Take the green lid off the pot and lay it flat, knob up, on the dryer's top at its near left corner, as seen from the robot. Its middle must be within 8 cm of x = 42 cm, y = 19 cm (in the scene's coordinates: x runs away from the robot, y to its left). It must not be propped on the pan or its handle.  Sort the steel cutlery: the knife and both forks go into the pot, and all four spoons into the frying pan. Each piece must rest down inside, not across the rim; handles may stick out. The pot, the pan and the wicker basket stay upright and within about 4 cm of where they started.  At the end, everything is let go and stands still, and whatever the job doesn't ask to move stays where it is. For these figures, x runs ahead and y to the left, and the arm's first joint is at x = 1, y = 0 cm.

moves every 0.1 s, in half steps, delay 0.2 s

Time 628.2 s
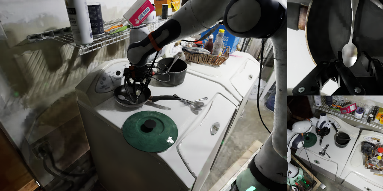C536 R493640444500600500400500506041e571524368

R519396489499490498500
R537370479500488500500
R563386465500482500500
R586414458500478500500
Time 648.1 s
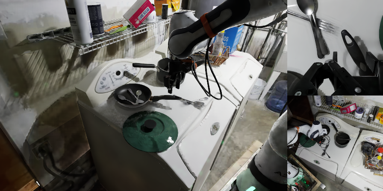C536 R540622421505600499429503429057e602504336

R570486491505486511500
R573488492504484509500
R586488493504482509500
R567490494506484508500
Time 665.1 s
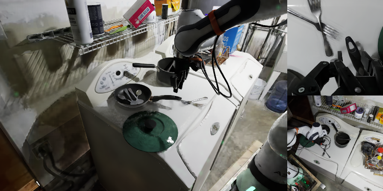C536 R546620420501600498438499422041e606504331

R612496490507478501500
R614502491506478499500
R614510491506476499500
R607514490505476498500
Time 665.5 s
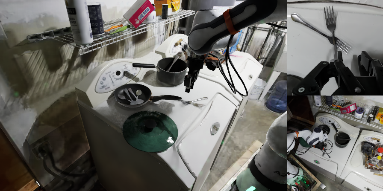C536 R560619420499600497446497416041e612504326

R580512489507482497500
R555524491508488499500
R534534492508492499500
R527540492507494497500
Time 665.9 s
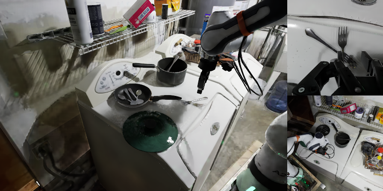C536 R571621420499600497453497412041e615504323

R526540495507496497500
R523538498505498498500
R522534501505498496500
R523530503505498496500
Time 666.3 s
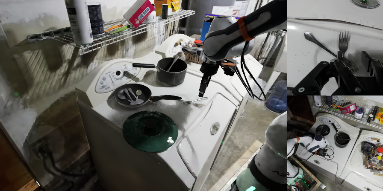C536 R572626419498600498454498411041e615504323

R521528504505496496500
R523528503505496498500
R522526501505496498500
R522522501505498498500
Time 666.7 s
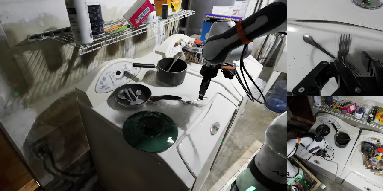C536 R573629419499600498454498411041e614504325

R520516500505498496500
R518510501505498496500
R516508502505496496500
R516506502505496498500
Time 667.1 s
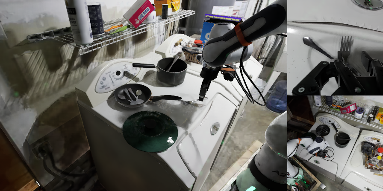C536 R574631419499600498454497411041e614504326

R516506502505496498500
R515506500
R510504498
R503500497
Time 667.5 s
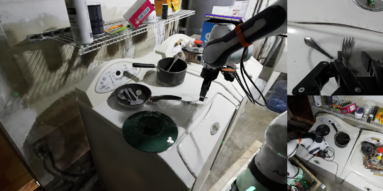C536 R575632419499600499455499411041e614504326

hold
R499496498
R499496498
R499496498
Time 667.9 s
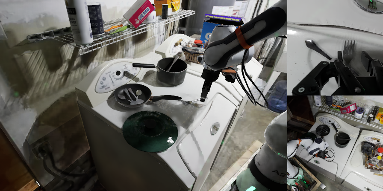C536 R576632419500600500455500411041e614504326

R499496498
hold
hold
hold
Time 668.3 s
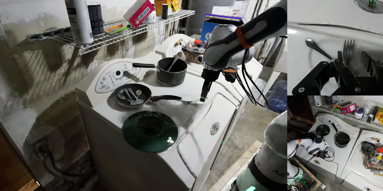C536 R576632419500600501455500411041e614504325

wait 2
R500524500
R500548500
R500546500
R502556504
R501556506
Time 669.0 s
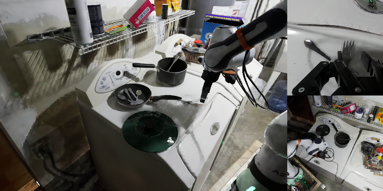C536 R576635418499600501455501411041e613504326

R500544509
R500538509
R498532510
R498524510
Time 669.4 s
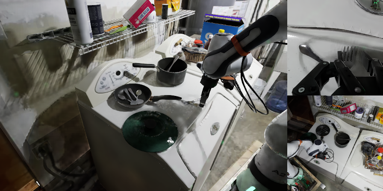C536 R576640418500600501455501410041e611504330

R499518507
R499512507
R499510507
R499510507
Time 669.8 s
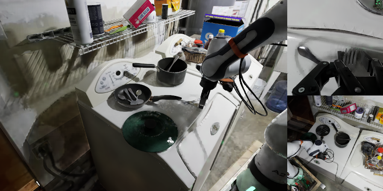C536 R576642418500600501455501410041e610504332

R499510507
R499508507498502501460
R496506506498502501460
R493502505498502501463
R493500505500500500472
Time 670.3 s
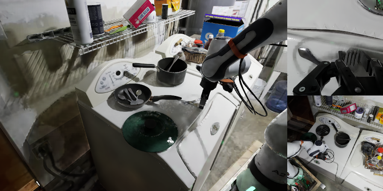C536 R577643418500600501455501411029e610504333

R495500502500500500477
R494500501500500500477
R496500500500500500477
hold
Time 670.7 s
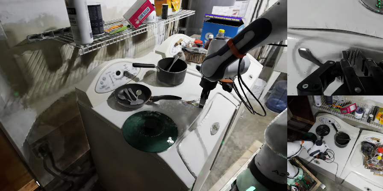C536 R576643419500600501455501411024e609504334

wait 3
R499494498
R499486498
R499472498
R499456498
R501458497
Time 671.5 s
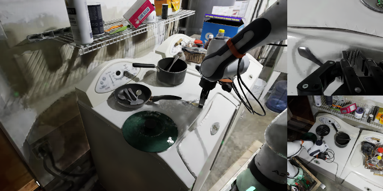C536 R576643419500600501455501411024e609504334

R502464495
R502472490
R504480489
R504482489
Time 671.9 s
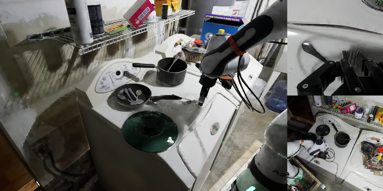C536 R575640420500600501455501411024e610504332

R505484491
R504488494
R503494497
R503500497
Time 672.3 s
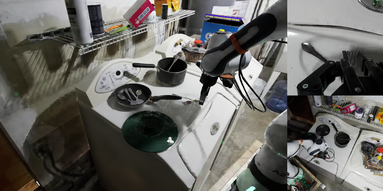C536 R575638419500600500455500411024e611504330

R503504497
R503506497
R504506498
R504504500
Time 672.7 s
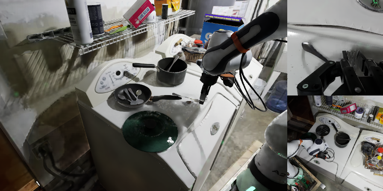C536 R575637419499600500455500411024e612504329

R503502503
R502502504
R502502504
R502502504
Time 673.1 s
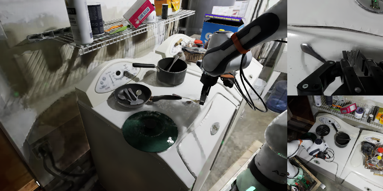C536 R576638419500600500455500411024e612504329

hold
hold
hold
hold
hold
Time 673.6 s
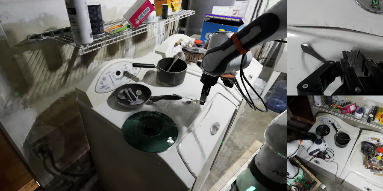C536 R576638419500600500455501411024e612504329

R500462500497506499490
R500424500496510500490
R497378503493516499490
R495344504493520499490
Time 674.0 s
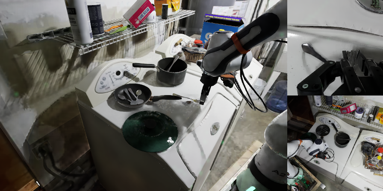C536 R576636419500600500453500412024e613504327

R483346516493528499490
R474362525493534499490
R464400533491542500490
R456432539488548499490
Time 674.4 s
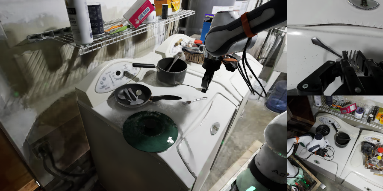C536 R575615422502600499442500418024e615505320

R448460545487552499490
R439476555484554498490
R433484562484554498490
R430488568484554498490
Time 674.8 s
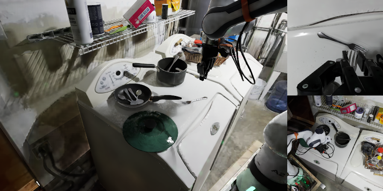C536 R570606427503600499423501436024e613504323

R428488571484554498490
R427488572484556498490
R426486570484556498490
R426486570485556500490
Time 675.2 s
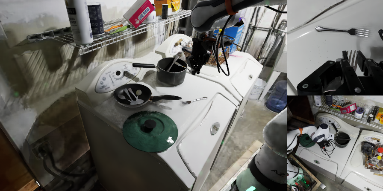C536 R563604437504600495409502459024e606504334

R428486565479554503490
R431488561475552507490
R434488559471550508490
R434488559472550510490
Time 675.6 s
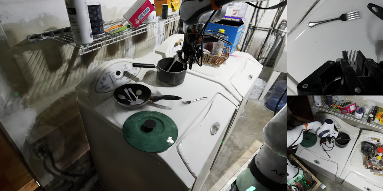C536 R555602446503599490401501487024e600506345

R434488558472550510490
R434488558470550511490
R433486556470550511490
R434486558470550511490
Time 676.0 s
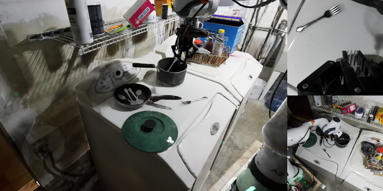C536 R548601454495598481401497513024e596510357

R434488558472550510490
R435488555472548510490
R437492552472548510490
R441494550472548510490
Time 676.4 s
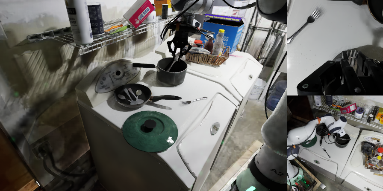C536 R541599462483595473410497543024e592516368

R447502548473546512490
R448508547473544512490
R461534546478530510490
R471556543484516507490
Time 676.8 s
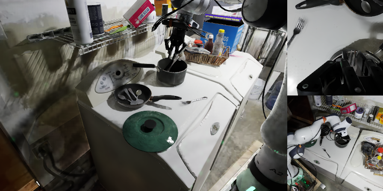C536 R536600469474591469422498562024e590521376

R477572541490506507490
R475556533492502506490
R477552528494500507490
R479544522497498508490
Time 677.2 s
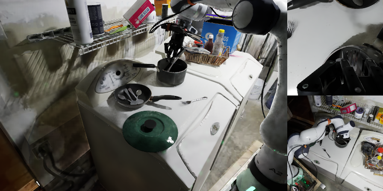C536 R536611474471590466427502568024e589527382

R482542519499498507490
R484538518499496507490
R485534515500496509490
R484530514500496509490
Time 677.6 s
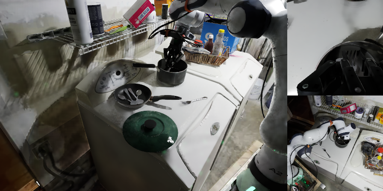C536 R536616475471589466428503569024e588530385

R484524514501496508490
R485522511501496508490
R484522509501496508490
R485522506501496506490
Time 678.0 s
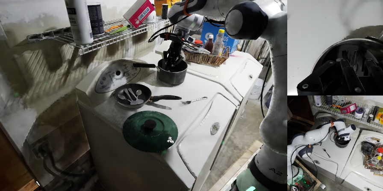C536 R536620476471589466428503569024e588532387

R485522505499496507490
R484518503499496507490
R484512503500496509490
R484508503501496508490
